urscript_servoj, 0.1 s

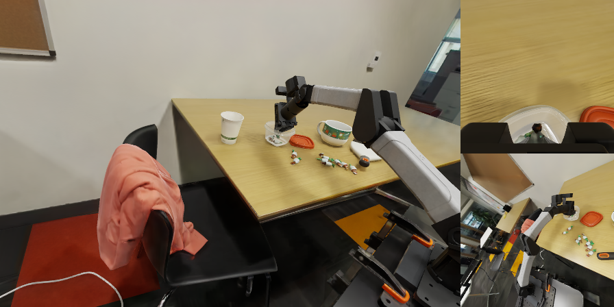R joints -20 161 149 -35 6 6, 613 -236 45, 61 -33 -73, -48 -88 0, 19. Camera 125 531 410, 60 -62 -50, -64 -75 16
servoj([-0.3488, 2.8113, 2.6033, -0.6052, 0.1015, 0.1068])
rq_move(189)

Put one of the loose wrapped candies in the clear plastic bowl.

servoj([-0.3480, 2.8148, 2.6094, -0.6127, 0.1062, 0.1034])
rq_move(146)
